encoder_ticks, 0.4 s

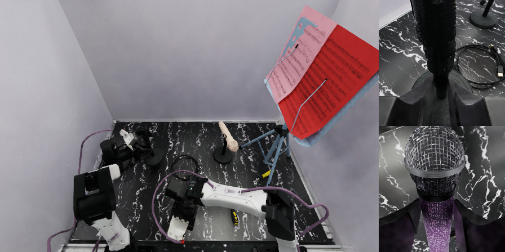R joints 71 115 93 -59 -17 -94, 138 99 86, -21 25 -95, 28 94 18, 39. L joints 19 103 50 37 73 12, 423 273 154, 56 -82 -6, -82 -57 6, 17. Camera -108 71 885, 69 0 -73, 0 -100 0
2852,3351,3110,1376,1859,984,39,2261,3222,2621,2463,2882,2181,17

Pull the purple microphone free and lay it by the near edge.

2883,3421,3062,1343,1943,826,0,2270,3406,2878,2468,2722,2109,0
